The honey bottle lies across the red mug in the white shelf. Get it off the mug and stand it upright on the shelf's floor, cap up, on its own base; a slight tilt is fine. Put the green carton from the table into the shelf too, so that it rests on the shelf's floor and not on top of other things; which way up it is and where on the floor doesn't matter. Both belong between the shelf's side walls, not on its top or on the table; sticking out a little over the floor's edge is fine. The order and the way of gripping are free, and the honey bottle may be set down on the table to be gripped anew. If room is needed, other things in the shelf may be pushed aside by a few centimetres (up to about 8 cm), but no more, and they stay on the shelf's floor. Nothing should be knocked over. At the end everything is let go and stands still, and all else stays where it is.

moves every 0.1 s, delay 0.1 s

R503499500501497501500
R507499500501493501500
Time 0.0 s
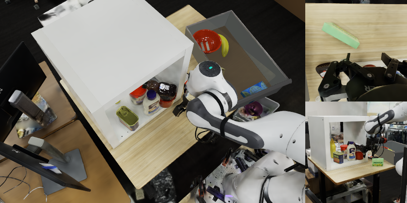C565 R539740356488599503421492439088e620645264

R513498501502487502500
R519497501503483503500
R524496500504479505500
R527496498505476505500
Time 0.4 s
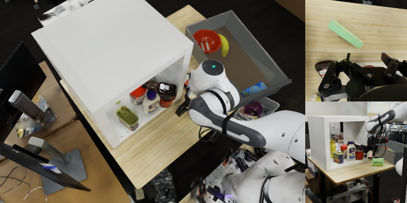C565 R541740357486599502428491431088e622645263

R528496497506474506500
R528496496506473506500
R528497496506473506500
R528498495506473506500
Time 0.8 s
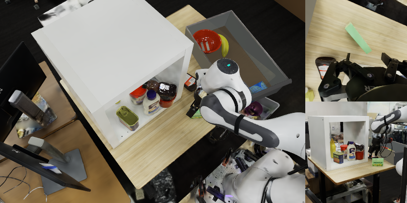C565 R550739357481598502450491414088e629648260

R527499495506473506500
R527500494506472506500
R526501493505473506500
R524501493505475506500
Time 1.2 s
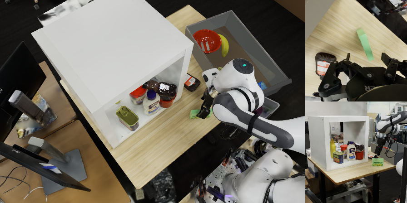C565 R558740357475597501474494404088e636651257

R519500493504480505500
R515500494504483504500
R513500494503485503500
R512501495503486503500
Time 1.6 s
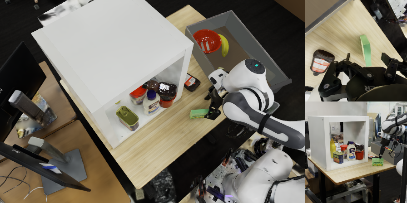C565 R563740357472596499491496400088e642654256

R511501495502487502500
R511501495502488502500
R511501496502488502500
R509501496502490503500
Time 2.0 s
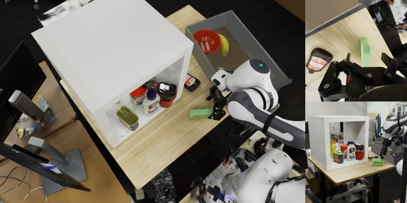C565 R566741356470596497501498400088e644655255

R507500496502492502500
R504500496502495502500
R502499496501496501500
R502499497501497501500
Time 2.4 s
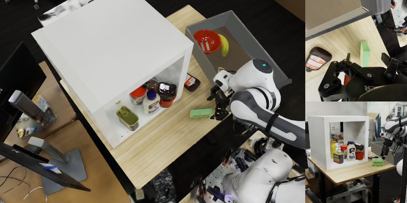C565 R567741356469595497505499400088e645656255

R502499497501497501500
R502499498
R501499498
hold
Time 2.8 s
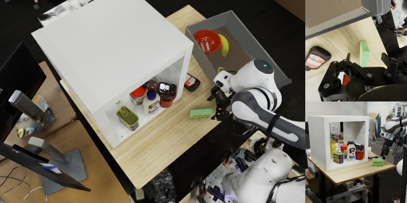C565 R568741356469595497508499400088e647657255

hold
hold
hold
hold
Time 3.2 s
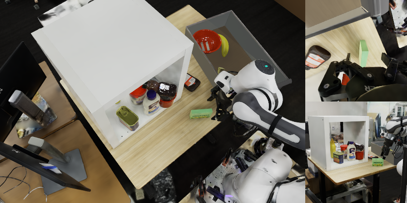C565 R568741355468595497508500400088e648657254

R500511501500500499460
R501520502500499499460
R500519502500499500460
R499514505500500500460
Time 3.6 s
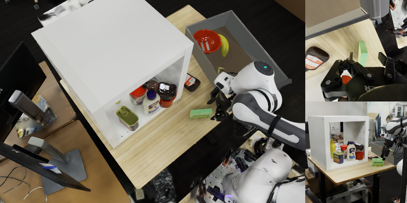C565 R568744354469595496509499400064e648657255

R498507506501501500460
R498503507501501500460
R498502507502501500460
R498502507502501500467
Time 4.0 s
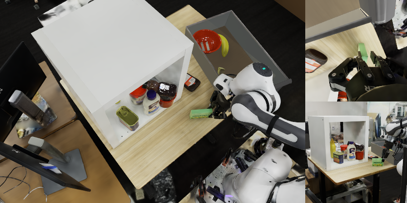C565 R568745354469595495509498400023e647657256

R498502505501501500477
R499502503501500500481
R493495499500503500481
R486488494500506500481
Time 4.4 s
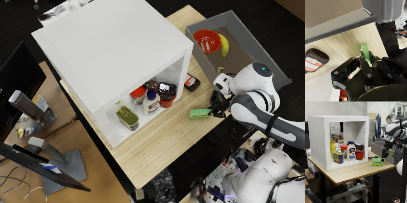C565 R568745355469595497509499400019e647656256

R474478487500512500490
R463469481500517500490
R457468476499520501490
R455470475499521502490
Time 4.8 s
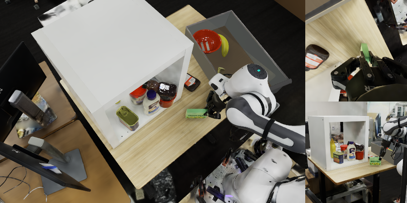C565 R559740352470595501498500400019e646656254

R458475476499521502490
R458480475499521502490
R458484475499522502490
R461487476499521502490
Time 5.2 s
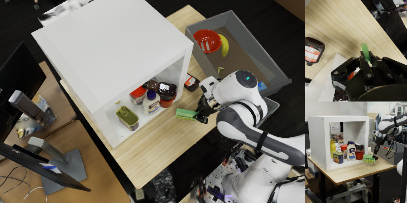C565 R547735346470595507479501402019e644656251

R460490476499521502490
R458493476498522502490
R460495477498521501490
R458496477498521501490
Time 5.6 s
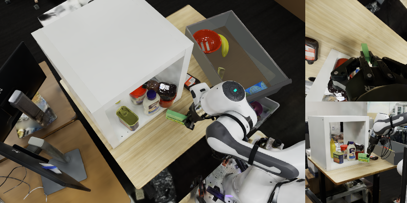C565 R537732341471595513464502407019e641655250

R455496478498522501490
R456495480497521501490
R459496483497519501490
R463496487497517501490
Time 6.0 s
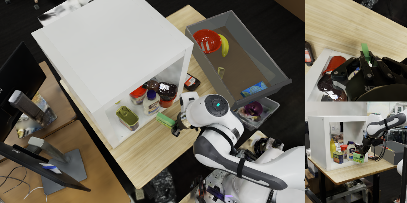C565 R525732334473595518447502415019e635653250

R469496490497516500490
R474497492497514500490
R479497494498511500490
R482497495498510501490
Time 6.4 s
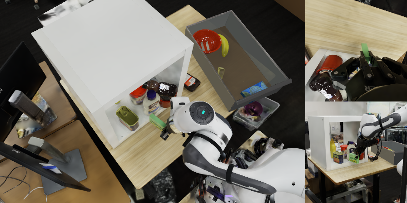C565 R516732331476595521437501422019e629650251

R485497496498509501490
R486497495498508501490
R487497495498508500490
R487497495498508500490
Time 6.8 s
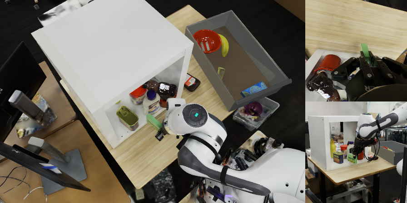C565 R512732330476595522433501426019e626649252

R487497495498508500490
R490497495498507500490
R493497496498506500490
R495497497498505500490
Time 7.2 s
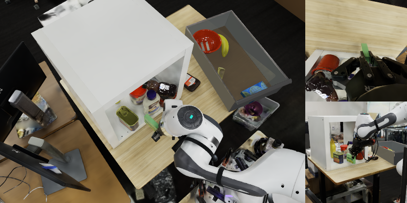C565 R510732329477595523431501428019e624649252

R497497498499504500490
R497497498499504500490
R498497497499504500490
R498497497499503500490
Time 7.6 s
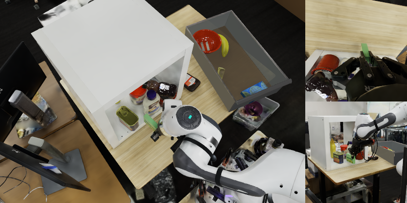C565 R509732330477595523430500429019e623648252

R499498497
R501499498
R502500498
hold
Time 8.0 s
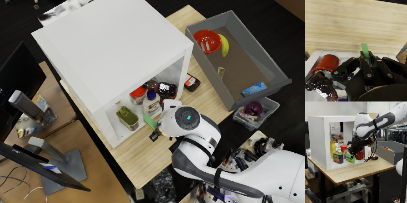C565 R509731329478595523428500430019e622648251

hold
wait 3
R492499508
R483499516
R476500523
